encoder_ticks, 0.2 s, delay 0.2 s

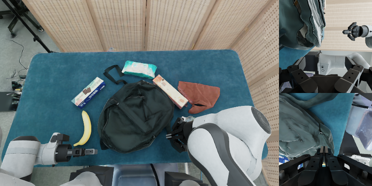R joints 11 -46 -4 -175 33 125 26, 248 -122 217, -6 49 -87, -99 -11 1, 1. L joints 18 20 32 -164 -49 91 53, 166 206 127, 11 -98 -13, 1 -13 99, 85. Camera 172 -3 856, 38 3 -93, 7 -100 -1
2169,1521,2001,52,2426,3467,2346,1,2251,2276,2411,182,1491,3079,2652,85

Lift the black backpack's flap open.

2169,1520,2001,56,2426,3467,2347,0,2193,2244,2320,116,1351,3127,2655,85
